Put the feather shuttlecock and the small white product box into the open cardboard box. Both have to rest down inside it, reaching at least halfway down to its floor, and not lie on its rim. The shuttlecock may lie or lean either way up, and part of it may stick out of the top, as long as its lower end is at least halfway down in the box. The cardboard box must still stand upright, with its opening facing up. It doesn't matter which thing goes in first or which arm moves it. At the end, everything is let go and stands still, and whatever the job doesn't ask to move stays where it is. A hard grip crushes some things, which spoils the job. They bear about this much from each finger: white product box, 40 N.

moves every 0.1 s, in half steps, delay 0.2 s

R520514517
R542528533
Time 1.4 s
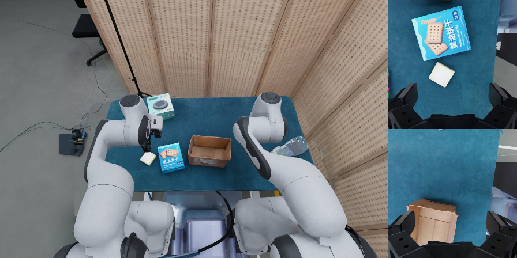C559 R564720361500600499506499400085e570634244 L443717359501600501501501400085e445635239

R554538546
R551534544
R545528542
R531520527
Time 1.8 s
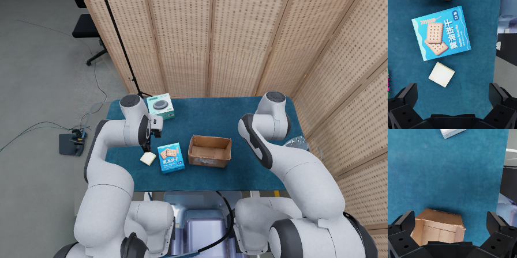C559 R573726367499600498506498400085e570631252 L443717359501600501501501400085e445635239

R533522528
R539524534
R553534543
R536526531500498500500
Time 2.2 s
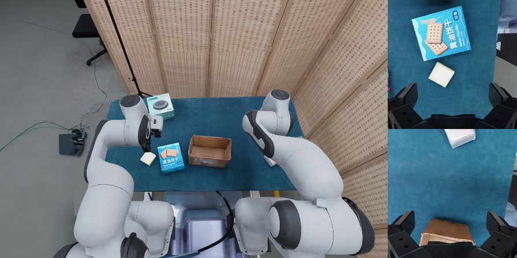C559 R581731375500600499506499400085e571629262 L443717359501600501501501400085e445635239

R528522528
R536522531
R553536543
R538526532
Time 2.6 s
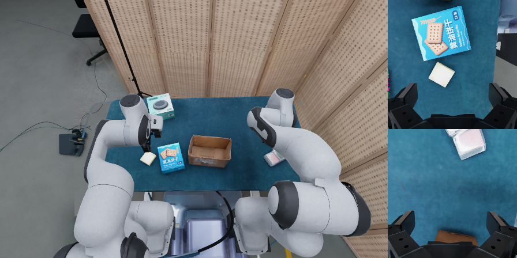C559 R588736380500600499507499400085e572627271 L443717359501600501501501400085e445635239

R530520531
R535522533
R551536542
R534528530
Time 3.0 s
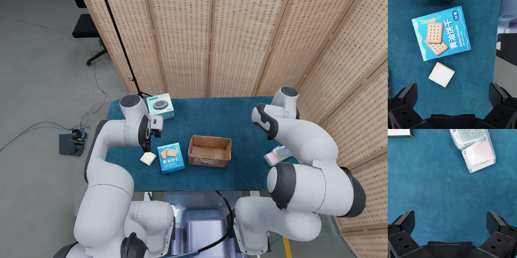C559 R598742388500600499507499400085e573627283 L443717359501600501501501400085e445635239

R528520530502498501500
R535522533
R553536543
R536528531
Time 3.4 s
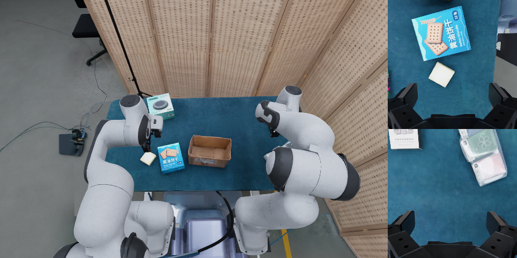C559 R606747395500600500507500400085e575629294 L443717359501600501501501400085e445635239

R528520530
R535522533
R553536543
R535528533
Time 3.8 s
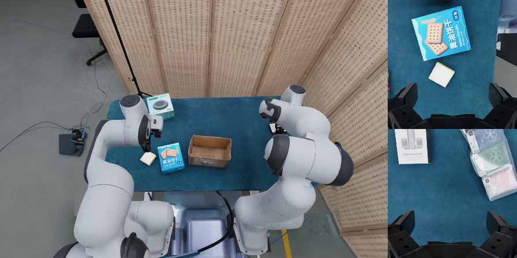C559 R614753401500600500507500400085e577632305 L443717359501600501501501400085e445635239

R528522530500498500500
R534524532
R551540542
R534530530
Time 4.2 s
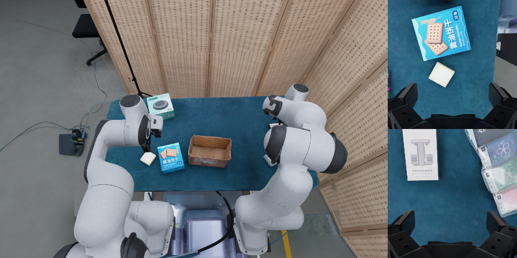C559 R621758407500600500508500400085e579635313 L443717359501600501501501400085e445635239

R527526528
R528530528
R546548539500498500500
R532536530
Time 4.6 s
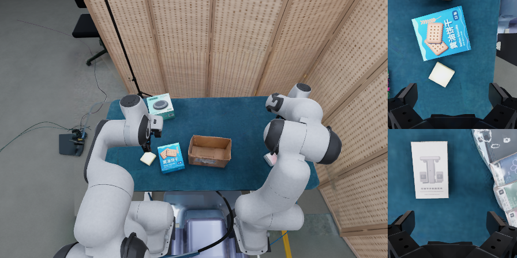C559 R629764413500600500508499400085e582641322 L443717359501600501501501400085e445635239

R518532523
R515536520
R525548521
R521542520
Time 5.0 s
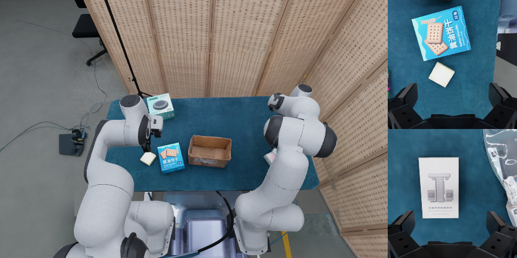C559 R636773419500600499509499400085e586648331 L443717359501600501501501400085e445635239

R510520514
R503516509
R503522505
R501524504
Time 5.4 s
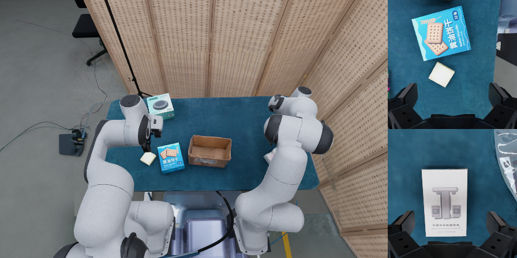C559 R639779422500600499509499400085e588653336 L443717359501600501501501400085e445635239

R501518504
R501514504
R503514503
R501516503
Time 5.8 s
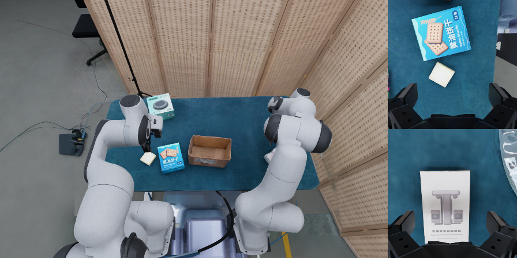C559 R639783422500600499509499400085e589655337 L443717359501600501501501400085e445635239

R499514504
R499506504
hold
hold
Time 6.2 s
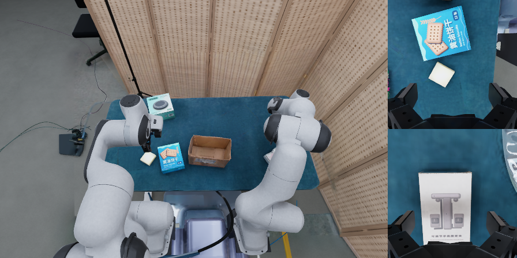C559 R639785422500600499509499400085e589657338 L443717359501600501501501400085e445635239

hold
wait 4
R497516503500498500500
R494528506
R495532509
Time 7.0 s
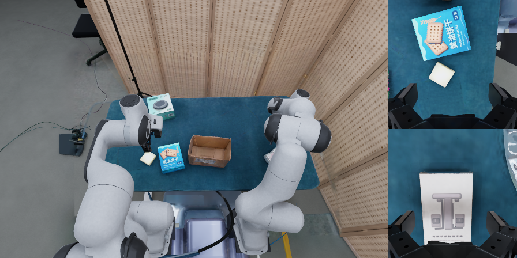C559 R639786422500600499510499400085e590657339 L443717359501600501501501400085e445635239

R499516508
R501506504
R501508503
R500516500
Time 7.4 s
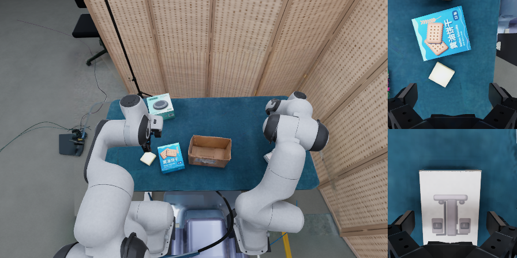C559 R639791424500600500510500400085e590660341 L443717359501600501501501400085e445635239

R501518503
R499514502
R499512502
R502508501502500501460
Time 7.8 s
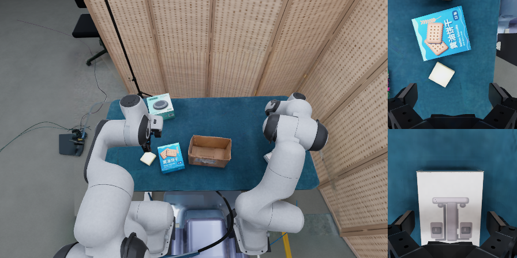C559 R638794424500600499510499400085e590661342 L443717359501600501501501400085e445635239

R502504501502500501460
R502500501500500500460
R499498502500498500460
R497498501500498500460
